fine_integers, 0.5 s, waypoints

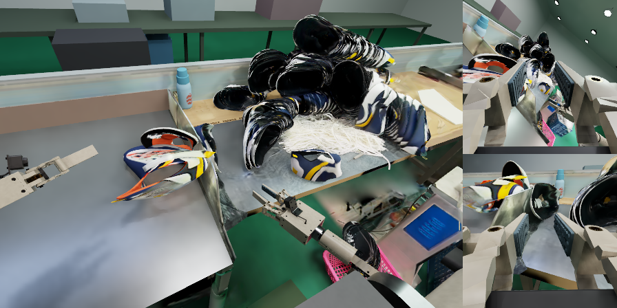R 467 -324 102, 95 28 -15, 29 -96 0, 31. L 573 74 296, 41 -91 2, -69 -30 66, 34. Base. Head -26 45. Camera 164 -25 631, 63 -37 -69, -43 -90 9
46695,-32385,10237,-22228,-3223,-19107,3141,57275,7385,29573,16065,-3524,9951,3431,0,0,0,-4494,7789

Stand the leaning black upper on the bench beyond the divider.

46685,-32368,10239,-22221,-3223,-19100,3012,57264,7389,29568,16079,-3513,9948,3361,2384,-274,-4,-4485,7785
